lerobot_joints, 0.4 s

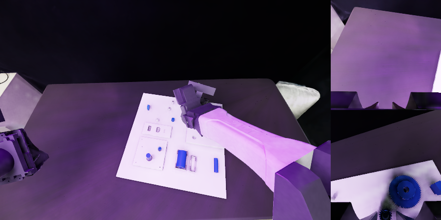R joints 19 125 87 -17 32 36, 499 -147 22, 64 -34 -69, -47 -88 1, 32. L joints 13 74 65 -40 3 3, 319 313 182, 65 9 -75, 14 -99 0, 24. Camera 210 -1 554, 52 -5 -85, -9 -100 0
{"right_j1.pos": 19.5, "right_j2.pos": 124.7, "right_j3.pos": 86.5, "right_j4.pos": -16.5, "right_j5.pos": 32.2, "right_j6.pos": 36.5, "right_grip.pos": 44, "left_j1.pos": 12.5, "left_j2.pos": 73.8, "left_j3.pos": 64.8, "left_j4.pos": -39.9, "left_j5.pos": 2.9, "left_j6.pos": 3.2, "left_grip.pos": 32}

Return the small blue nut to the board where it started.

{"right_j1.pos": 20.0, "right_j2.pos": 116.1, "right_j3.pos": 83.5, "right_j4.pos": -14.3, "right_j5.pos": 31.7, "right_j6.pos": 34.8, "right_grip.pos": 44, "left_j1.pos": 12.5, "left_j2.pos": 73.8, "left_j3.pos": 64.8, "left_j4.pos": -39.9, "left_j5.pos": 2.9, "left_j6.pos": 3.2, "left_grip.pos": 33}
